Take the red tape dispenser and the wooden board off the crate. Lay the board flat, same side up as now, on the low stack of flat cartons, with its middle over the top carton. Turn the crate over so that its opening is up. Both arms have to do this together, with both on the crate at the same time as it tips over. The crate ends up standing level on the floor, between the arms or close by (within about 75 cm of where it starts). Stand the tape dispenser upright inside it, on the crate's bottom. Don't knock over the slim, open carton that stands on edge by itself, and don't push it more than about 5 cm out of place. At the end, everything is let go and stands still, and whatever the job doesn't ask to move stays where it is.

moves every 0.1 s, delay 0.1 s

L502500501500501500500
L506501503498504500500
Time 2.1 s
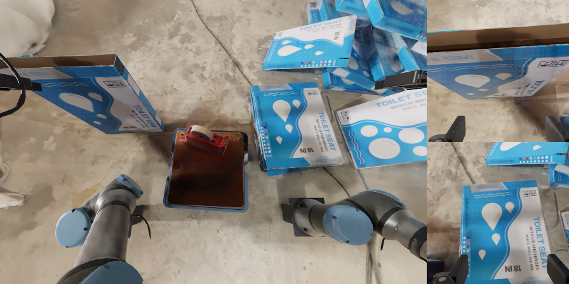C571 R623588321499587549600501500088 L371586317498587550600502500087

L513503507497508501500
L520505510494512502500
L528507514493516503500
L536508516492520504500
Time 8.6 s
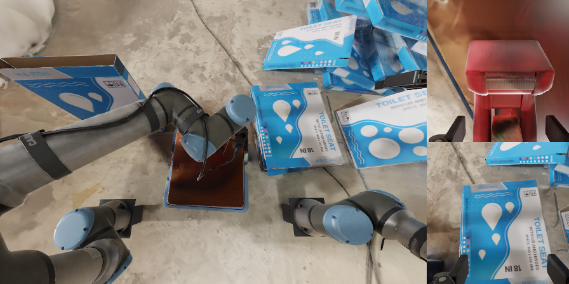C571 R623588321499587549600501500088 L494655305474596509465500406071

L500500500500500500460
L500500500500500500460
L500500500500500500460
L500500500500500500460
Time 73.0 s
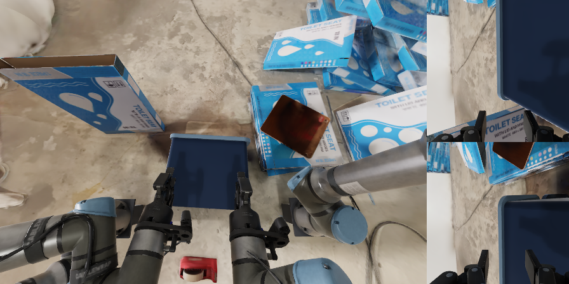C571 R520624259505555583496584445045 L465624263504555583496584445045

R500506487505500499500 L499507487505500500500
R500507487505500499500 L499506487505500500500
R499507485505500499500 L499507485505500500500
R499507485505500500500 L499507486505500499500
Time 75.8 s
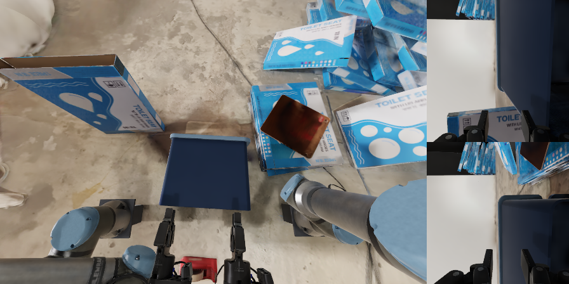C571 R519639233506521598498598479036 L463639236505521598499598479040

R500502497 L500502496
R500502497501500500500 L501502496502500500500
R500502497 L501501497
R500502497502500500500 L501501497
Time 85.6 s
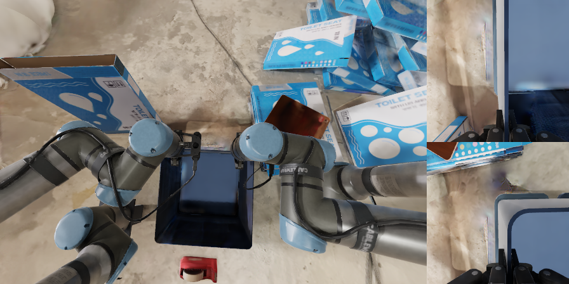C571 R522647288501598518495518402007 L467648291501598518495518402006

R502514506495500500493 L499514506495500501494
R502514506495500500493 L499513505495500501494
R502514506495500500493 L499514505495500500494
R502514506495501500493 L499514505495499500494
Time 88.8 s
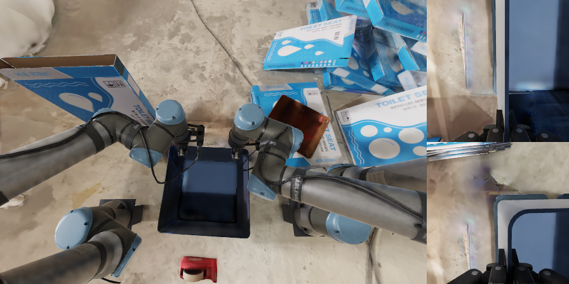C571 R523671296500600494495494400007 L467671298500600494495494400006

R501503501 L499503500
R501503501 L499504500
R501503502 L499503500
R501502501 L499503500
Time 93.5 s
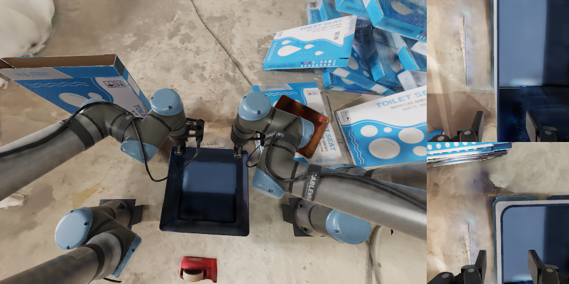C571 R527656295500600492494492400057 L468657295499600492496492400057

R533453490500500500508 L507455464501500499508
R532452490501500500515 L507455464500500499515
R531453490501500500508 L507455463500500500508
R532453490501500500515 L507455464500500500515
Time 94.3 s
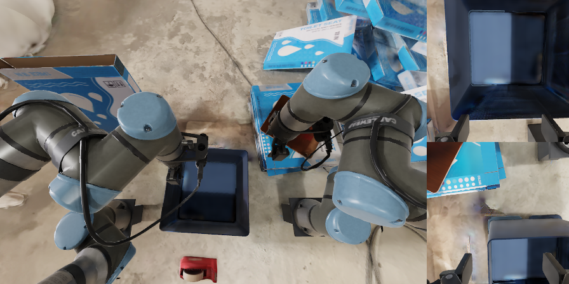C571 R551622288500600493494493400088 L473625268500600493496493400087

R508487497 L503487490
hold
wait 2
L505498495
L519493483499501501500
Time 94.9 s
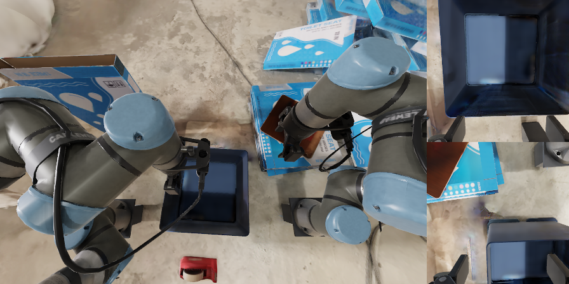C571 R553619287500600493494493400087 L474621265500600493496493400088

L537488464498501503500
L551484445497501505500
L556484428498500507500
L554485419498500507500
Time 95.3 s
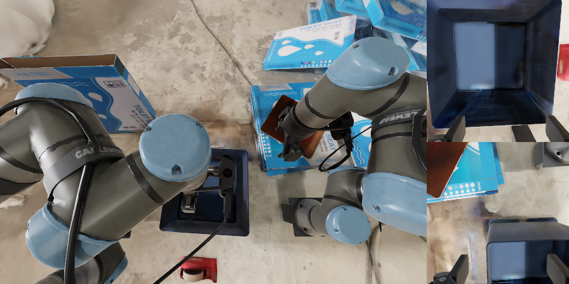C571 R553619287500600493494493400087 L490616248494599490496490401088

L546489418499500507500
L534492428500501506500
L520496451501501504500
L508498477
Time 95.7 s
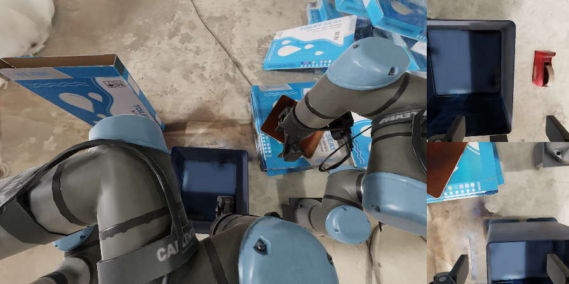C571 R553619287500600493494493400087 L504613222486599490496489401088

L501500495
hold
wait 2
L503507496
L511526484500500502500
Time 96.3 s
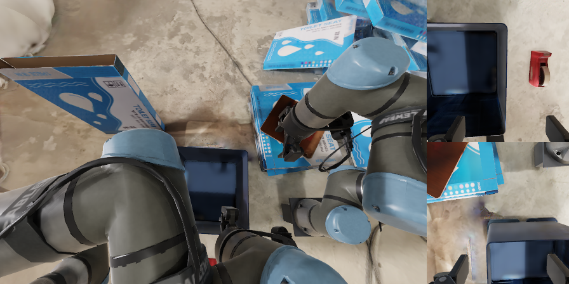C571 R553619287500600493494493400087 L504613220486599490496490401088

L519554465501500503500
L522582445501500505500
L517603428502501505500
L505616416503501506500
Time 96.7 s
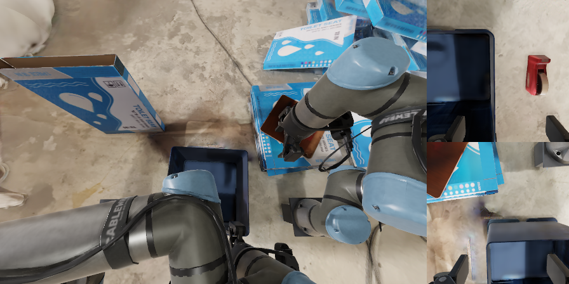C571 R553619287500600493494493400087 L511634207482598492496491401088

L488621410504501506500
L471619412505500506500
L458609421505501505500
L452593435505501504500
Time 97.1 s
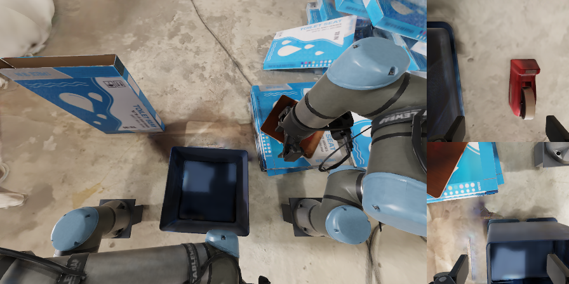C571 R553619287500600493494493400087 L504682171475597498495497400088

L455571452504501503500
L469544471502500502500
L485519488
L496505497
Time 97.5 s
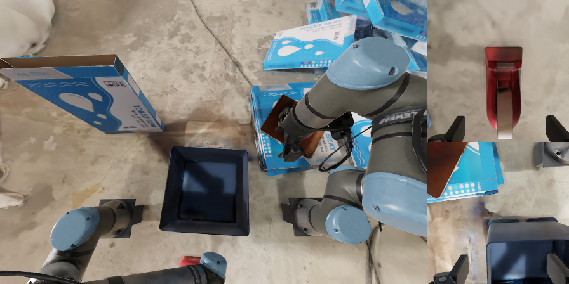C571 R553619287500600493494493400087 L492700159472596501495500400088

hold
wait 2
L497517500
L489552500
L478582501
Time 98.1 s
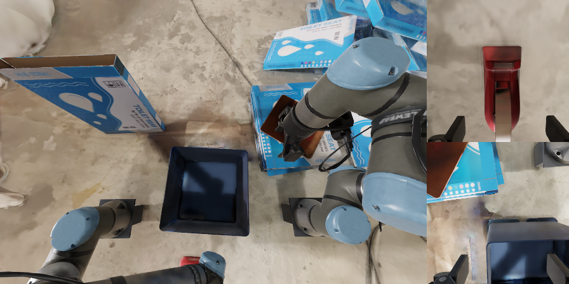C571 R553619287500600493494493400087 L491707158472596501495500400088

L476575501
L485539501
L495510500
hold
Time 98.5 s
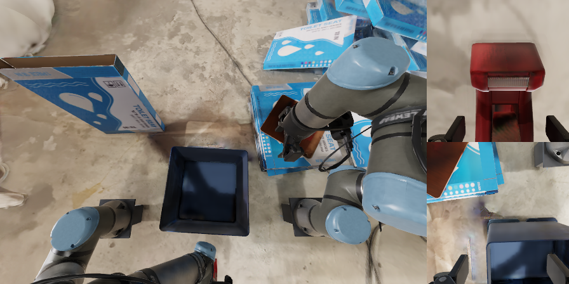C571 R553619287500600493494493400087 L485726158472596501495500400088

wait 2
L500500500
L500501500
L500502500
L500502500
L499503501
L499503501
L499503501
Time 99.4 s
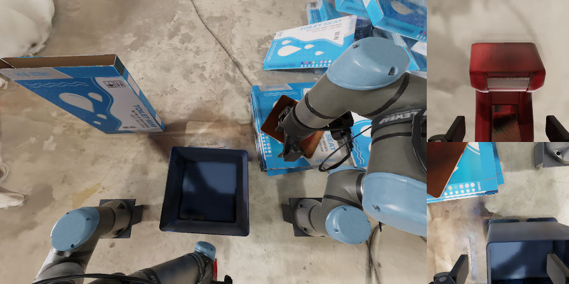C571 R553619287500600493494493400087 L485727158472596501495500400088

L499503500
L499503500
L499503501
L499503501
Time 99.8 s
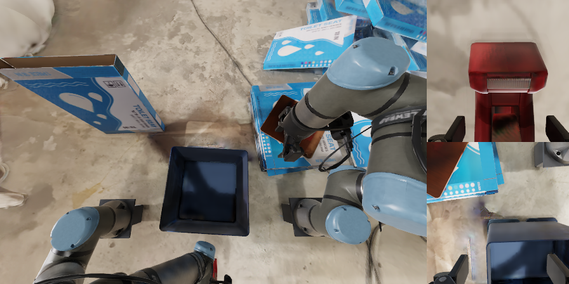C571 R553619287500600493494493400087 L485727158472596501495500400088

L499503501
L499503500
L499503500
L499503500
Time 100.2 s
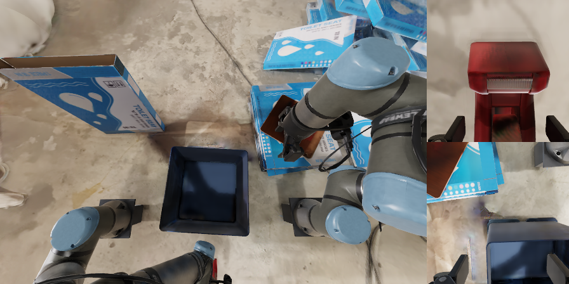C571 R553619287500600493494493400087 L484728159472596501495500400088

L499503501
L499503501
L499503501
L500503500
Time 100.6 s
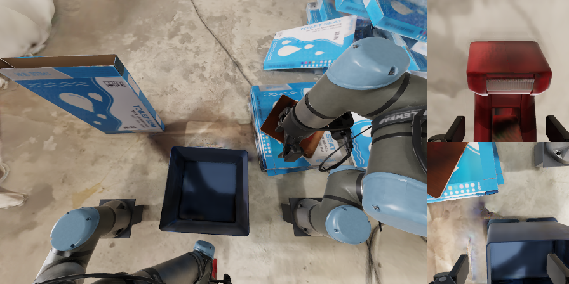C571 R553619287500600493494493400087 L484729159472596501495500400088

L500503500
L500503500
L500503500
L500500500
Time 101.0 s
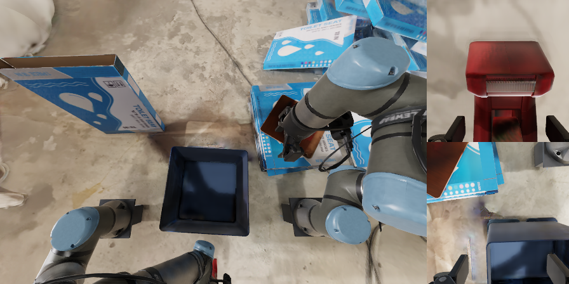C571 R553619287500600493494493400087 L484729159472596501495500400088

hold
L499499500
L501499500
L501498500
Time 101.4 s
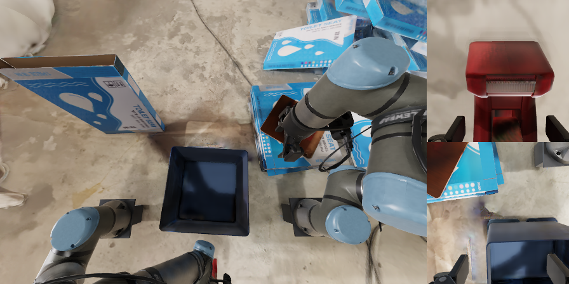C571 R553619287500600493494493400087 L484729159472596501495500400088

L502498500
L502498500
L502499500
L502499500
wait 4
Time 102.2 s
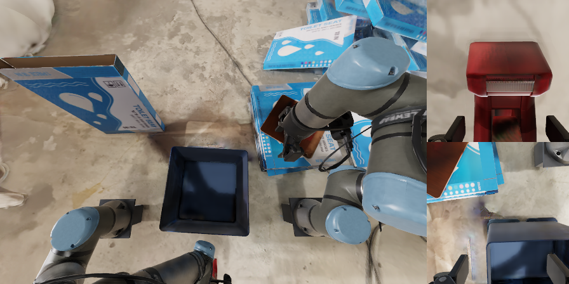C571 R553619287500600493494493400087 L484729159472596501495500400088

L500500500500500500460
L500500500500500500460
L500500500500500500460
L500500500500500500460
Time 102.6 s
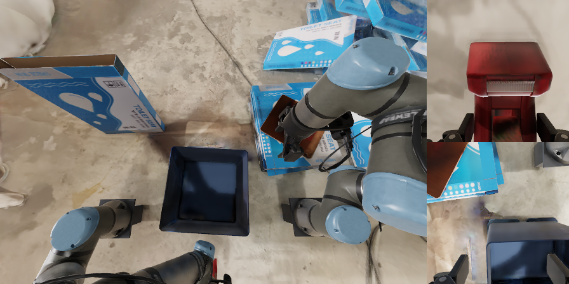C571 R553619287500600493494493400087 L484729159472596501495500400068

L500500500500500500460
L500500500500500500460
L500500500500500500460
hold
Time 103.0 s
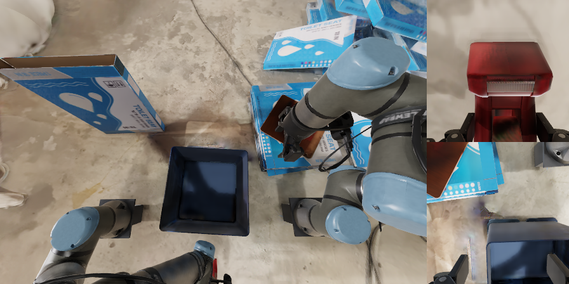C571 R553619287500600493494493400087 L484729159472596501495500400068

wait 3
L500490500
L500480500
L500472500
L499473500
L499461508
